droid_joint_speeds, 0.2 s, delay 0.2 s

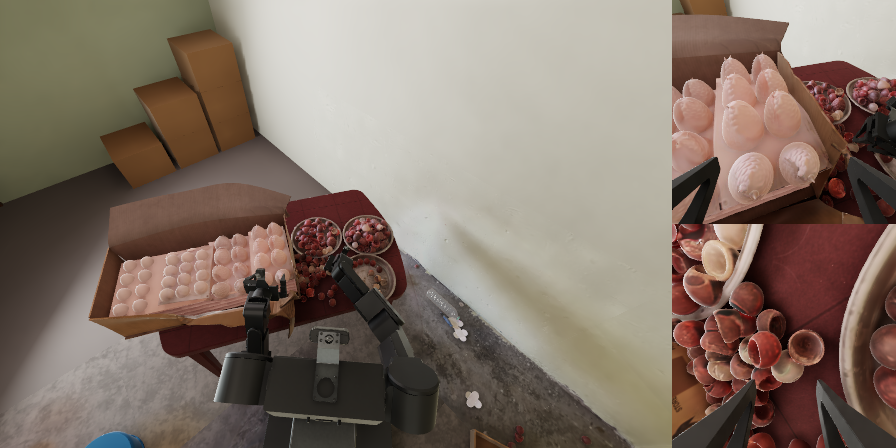R joints -45 -2 46 -68 -57 -60 62, 537 33 53, 27 32 -91, -28 -88 -39, 47. L joints 7 -8 7 142 9 3 -80, 364 247 284, 93 2 -36, 3 -100 1, 99. Camera -110 -20 1204, 63 4 -78, 7 -100 1

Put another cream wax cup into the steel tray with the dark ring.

[0.02, -0.05, -0.03, 0.11, -0.01, 0.08, -0.07, 0.52, 0.00, 0.00, 0.00, 0.00, 0.00, 0.00, 0.00, 0.01]
